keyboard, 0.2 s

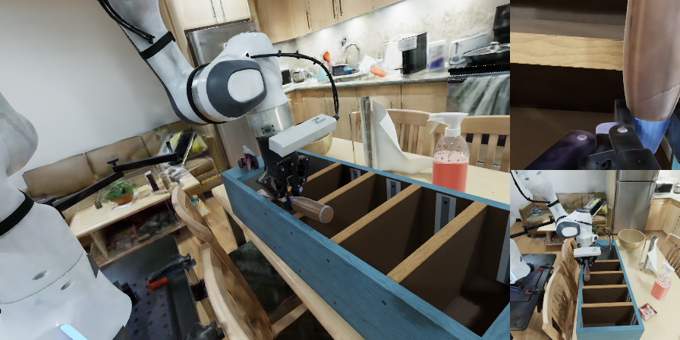R 14 299 484, 5 100 -7, -84 0 -55, 26. Camera 483, -9 39 92, 97 24 0

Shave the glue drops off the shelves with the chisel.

> a1 f2 s1 x25
